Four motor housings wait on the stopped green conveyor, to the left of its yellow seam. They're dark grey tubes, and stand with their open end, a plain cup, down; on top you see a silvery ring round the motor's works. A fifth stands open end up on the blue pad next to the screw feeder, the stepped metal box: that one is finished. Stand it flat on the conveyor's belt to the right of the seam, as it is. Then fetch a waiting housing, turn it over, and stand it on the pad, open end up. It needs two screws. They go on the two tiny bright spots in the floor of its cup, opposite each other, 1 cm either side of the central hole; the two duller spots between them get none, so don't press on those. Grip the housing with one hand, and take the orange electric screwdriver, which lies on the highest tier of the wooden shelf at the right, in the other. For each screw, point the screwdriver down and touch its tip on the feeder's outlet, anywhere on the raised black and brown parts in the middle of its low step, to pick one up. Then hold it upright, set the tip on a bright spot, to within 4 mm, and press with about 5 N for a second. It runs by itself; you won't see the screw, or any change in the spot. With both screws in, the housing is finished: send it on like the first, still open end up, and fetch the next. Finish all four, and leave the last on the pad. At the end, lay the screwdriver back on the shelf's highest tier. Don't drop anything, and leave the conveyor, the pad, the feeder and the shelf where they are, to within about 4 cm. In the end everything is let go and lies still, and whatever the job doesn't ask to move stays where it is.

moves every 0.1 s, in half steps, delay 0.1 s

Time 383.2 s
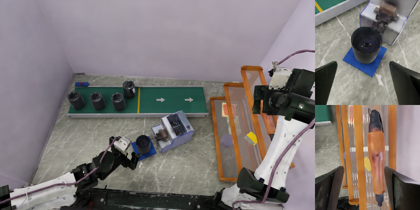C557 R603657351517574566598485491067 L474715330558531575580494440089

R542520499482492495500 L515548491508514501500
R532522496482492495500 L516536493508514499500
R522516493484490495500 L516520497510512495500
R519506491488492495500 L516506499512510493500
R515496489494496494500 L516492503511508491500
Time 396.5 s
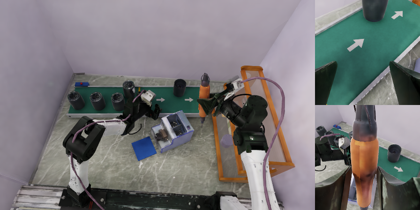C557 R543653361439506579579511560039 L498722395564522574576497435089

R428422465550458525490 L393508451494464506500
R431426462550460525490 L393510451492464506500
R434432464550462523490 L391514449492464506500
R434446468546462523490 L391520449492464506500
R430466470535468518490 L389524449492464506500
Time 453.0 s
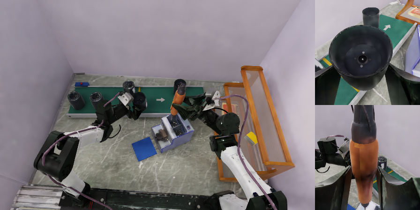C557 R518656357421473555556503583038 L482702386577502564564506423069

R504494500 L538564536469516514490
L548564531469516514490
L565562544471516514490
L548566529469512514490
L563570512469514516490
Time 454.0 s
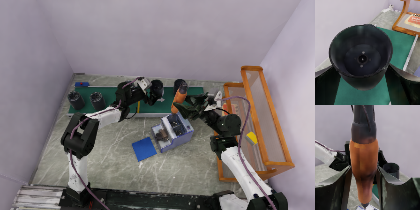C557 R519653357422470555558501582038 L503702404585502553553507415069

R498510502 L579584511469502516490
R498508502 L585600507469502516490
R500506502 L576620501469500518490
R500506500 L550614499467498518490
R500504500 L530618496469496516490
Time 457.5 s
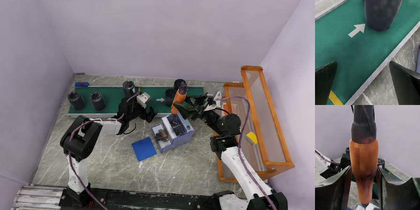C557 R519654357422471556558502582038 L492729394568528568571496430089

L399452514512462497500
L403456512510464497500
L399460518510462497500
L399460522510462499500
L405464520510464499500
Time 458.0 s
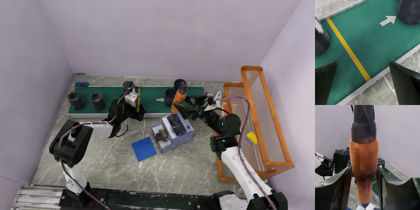C557 R519654357422471556558502582038 L477727395554529579583498445089

L410468528508464499500
L424470531508468499500
L434474532508472499500
L446474530508476499500
L462476532508484499500
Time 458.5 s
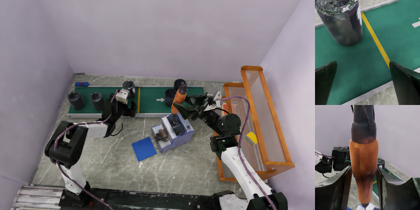C557 R519654357422471556558502582038 L462726400535530589593500463089

L476478536508488499500
L484478537508492497500
L488484535506494498500
L488490531504494498500
L488488531504494500500
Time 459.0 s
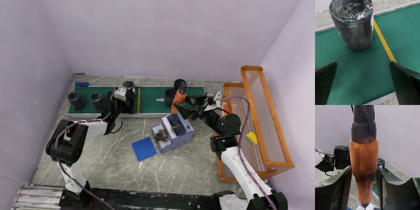C557 R519654357422471556558502582038 L459725404531528591595500468089

L488488531504494500500
L490486527506496500500
L489486521506496500500
L489486515506496500500
L489484515506496498500
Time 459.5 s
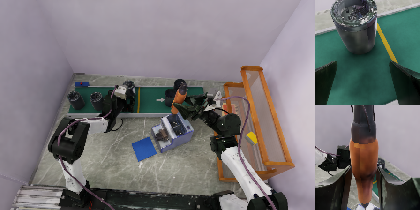C557 R519654357422471556558502582038 L459726407530529591595500469089

L489482515506496498500
L491482513506498498500
L493484512506498498500
L495488508
L500490506
L502492504
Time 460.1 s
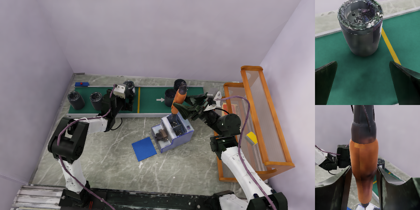C557 R519654357422471556558502582038 L457725408528528592596500470089

L502492504
L502496502
hold
hold
hold
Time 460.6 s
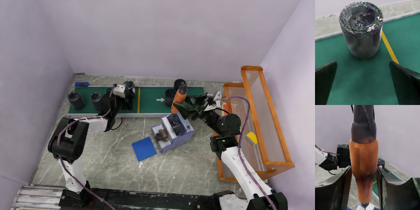C557 R519654357422471556558502582038 L457724409528526592596500471089

hold
L506510524
L511516543
L513520553
L513520545
L508514534
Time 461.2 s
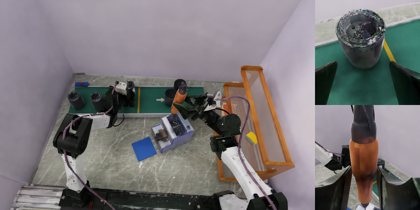C557 R519654357422471556558502582038 L459726415528525592596500471089

L508508530
L506510524
L503514514494500502500
L503518508492500503500
L503520508490500503500
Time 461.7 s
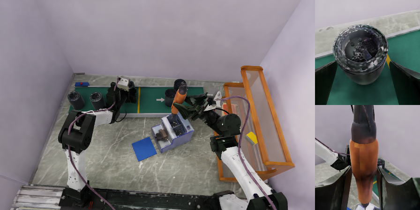C557 R519654357422471556558502582038 L461726422528523593596500471089

L503518510492500503500
L505518512492500503500
L502518506492500503500
L500518502492500503500
L498516496492500503500
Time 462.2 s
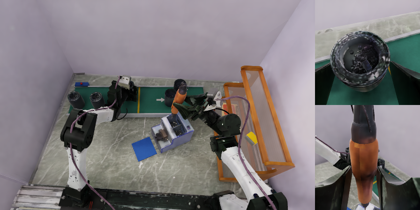C557 R519654357422471556558502582038 L462726425528524593596500471089

L498516494492500503500
L500516494492500503500
L500514494494500502500
L500512496494500502500
L500508496496500502466
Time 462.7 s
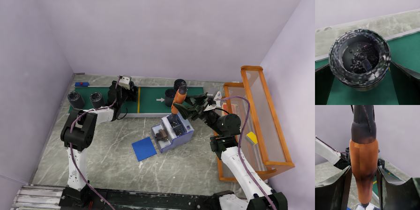C557 R519654357422471556558502582038 L462727425528526592596500471089

L500506498498500502466
L500502500500500500475
L500502500500500500487
L500502500500502500487
L500502500500502500487
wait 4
L502472498
L502444496
L497412482492498501490
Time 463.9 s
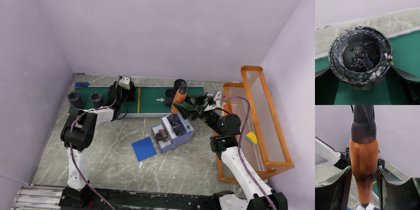C557 R519654357422471556558502582038 L462728424528527592596500471069

L492380466488496499490
L486378439478490497490
L481380423474484494490
L484406439482484493490
L489442429474482494490
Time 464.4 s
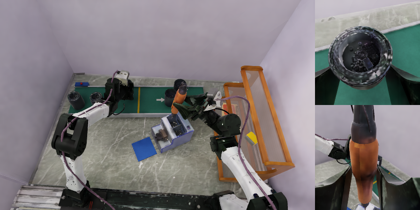C557 R519654357422471556558502582038 L459717417525541588597497474069

L497468418468482494490
L501476428472484496490
L503462420472484494490
L503450418474480494490
L500444434482482493490
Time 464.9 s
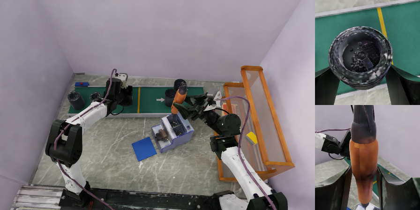C557 R519654357422471556558502582038 L458719404519561577598491483069

L501448426478480493490
L501456418474480494490
L498462430480482495490
L501464418476482496490
L500466412472480496490
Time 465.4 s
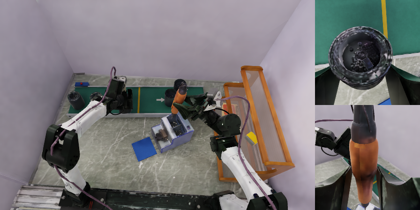C557 R519654357422471556558502582038 L459718391514575565599487494069

L499464428478482495490
L499464420476480496490
L498468412472480496490
L499468424476482498490
L501468416474482496490
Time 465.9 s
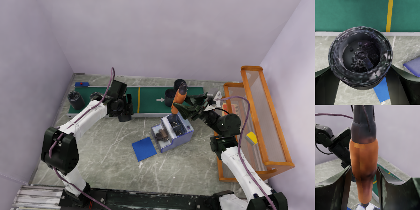C557 R519654357422471556558502582038 L459719379510585551599486505069

L502472408470482496490
L501474418474484496490
L502474410470484496490
L504476404468482494490
L503476418474486496490
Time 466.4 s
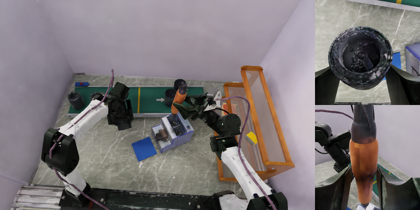C557 R519654357422471556558502582038 L459719367506594535598488517069

L504480408470484494490
L504482400466484494490
L502482412470486496490
L500490400466486496490
L499498390460484497490
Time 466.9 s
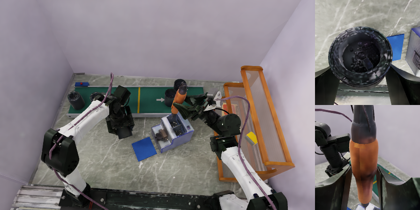C557 R519654357422471556558502582038 L461719354507599516595489528069

L496500400466486498490
L495506390460486499490
L497512386456484499490
L496508400462486498490
L497514394460486499490
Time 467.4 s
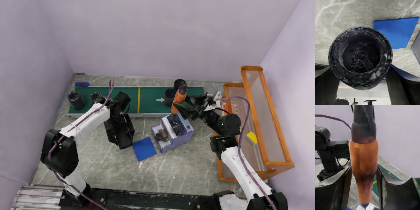C557 R519654357422471556558502582038 L462723341509600497592493538069

L497520392460486499490
L498516402466490500490
L498528404474494500490
L503534414486496499490
L499530426492498499490
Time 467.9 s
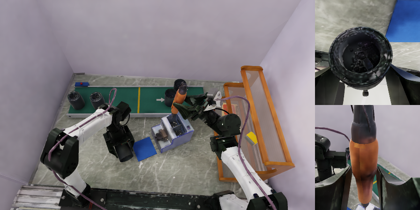C557 R519654357422471556558502582038 L462730329510598480590500544069

L498534440494498498490
L501538458
L500542464
L498540464
L498522472
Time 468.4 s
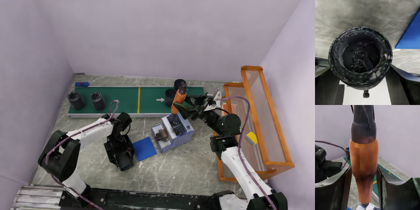C557 R519654357422471556558502582038 L462739322511597479589500545069

L498510476
L494502472492500503490
L492502470492500505490
L492502468490500505521
L492502468490500505521
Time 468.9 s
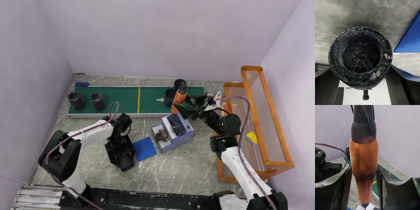C557 R519654357422471556558502582038 L463740322512597481589498545069

L492500470492500505519
L490498477492500505500
L491496487
L494494492
L496494496
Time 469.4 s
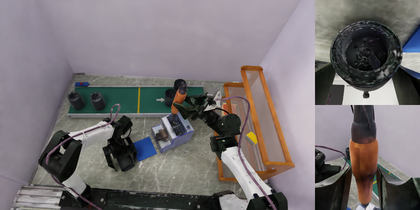C557 R519654357422471556558502582038 L462741319511597477589501545089

L496468500514500507500
L498442502529500512500
L498406506541500519500
L495384512548498523500
L493414520537540518500
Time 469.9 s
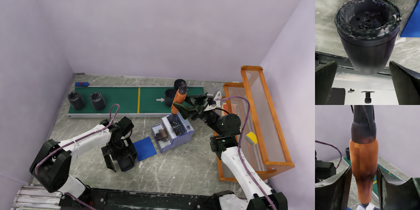C557 R519654357422471556558502582038 L463734316508599485590499544089

L487454521525584512500
L483492517513622513500
L485506515507648512500
L491504521506662506500
L498498524508668499500
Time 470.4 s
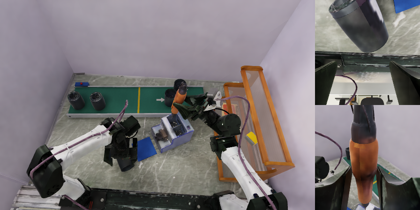C557 R519654357422471556558502582038 L462724315501600497600499494089

L498498526508672497500
L500498528508672497500
L502500530506674500500
L506500532506674498500
L506500532506674498500
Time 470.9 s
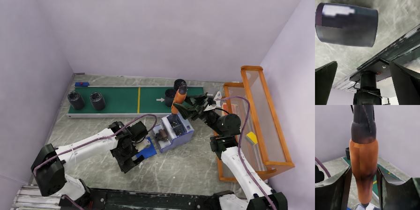C557 R519654357422471556558502582038 L461724314500600497552497415089

L508500530506674498500
L506500528506674498500
L503500522506674498500
L505498522506674498500
L507500520504674498500
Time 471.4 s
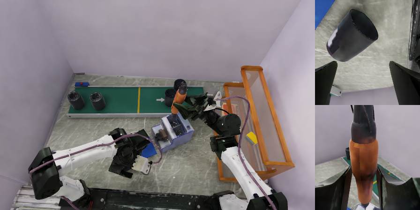C557 R519654357422471556558502582038 L460723316500600498458498409089

L509500519504630500500
L511502517504586502500
L511504513504548502500
L509504511504526502500
L507504510502516502500
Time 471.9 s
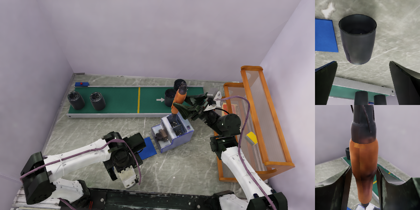C557 R519654357422471556558502582038 L460723317500600498415499448089

L507504510504512502500
L505504508502508502500
L505504508
L504504506
L504504504
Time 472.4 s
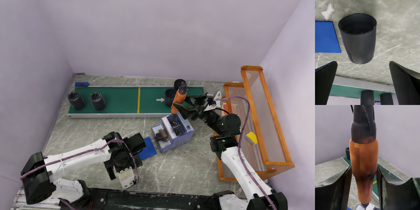C557 R519654357422471556558502582038 L460723318499600499411498455089

L504502504
hold
hold
hold
hold
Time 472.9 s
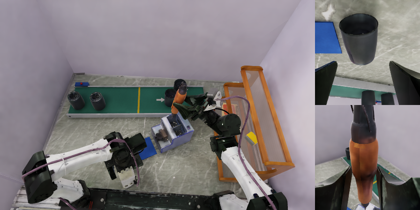C557 R519654357422471556558502582038 L461724319498600499411498455089

L499516514512498503500
L496536526523498511500
L494558528529498514500
L494570526529496514500
L499566522522496507500
L503556520516494501500
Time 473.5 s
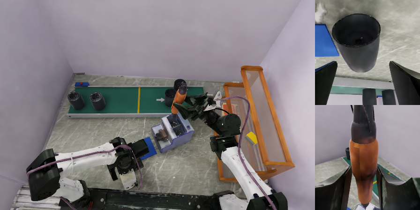C557 R519654357422471556558502582038 L460732321491599509410496456089

L507544516512494497500
L505538512508496495500
L502524506506496496500
L500514504
L498506502
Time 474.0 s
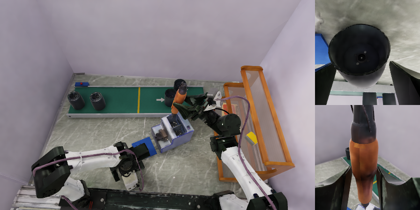C557 R519654357422471556558502582038 L460740323491599514411499455089

L496506502
L492506501
L492506499
L492504499500498504466
L494502498500498502466
